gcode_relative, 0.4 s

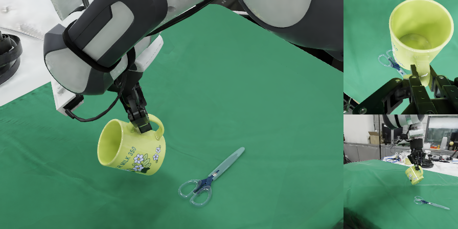R 525 -103 162, -12 -23 -96, 89 -46 0, 18. Camera 1 319 813, 53 -50 -69, -68 -73 0

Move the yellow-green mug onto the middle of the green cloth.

G91 G1 X5.7 Y46.4 Z-12.0 A-14.9 B7.4 C1.3 S0.0
